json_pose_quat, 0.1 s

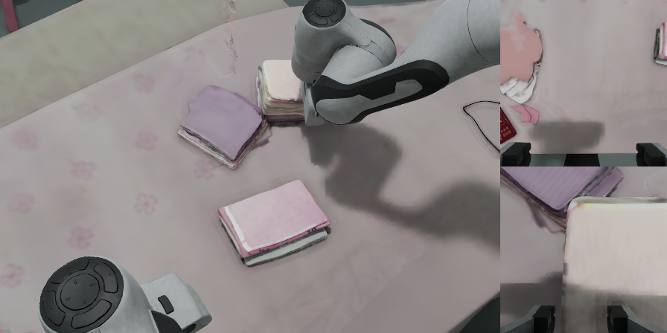R 673 -231 120, 17 -12 -98, 83 -51 21, 39. L 329 322 308, 2 0 -100, -1 -100 0, 78. Camera 128 291 1019, 43 -30 -85, -56 -83 0
{"right": {"position": [0.673, -0.231, 0.120], "rotation": [0.095, 0.869, 0.484, 0.043], "gripper": 0.039}, "left": {"position": [0.329, 0.322, 0.308], "rotation": [0.002, 1.000, -0.005, 0.010], "gripper": 0.078}}

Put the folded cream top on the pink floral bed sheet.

{"right": {"position": [0.683, -0.230, 0.107], "rotation": [0.110, 0.870, 0.477, 0.059]}}
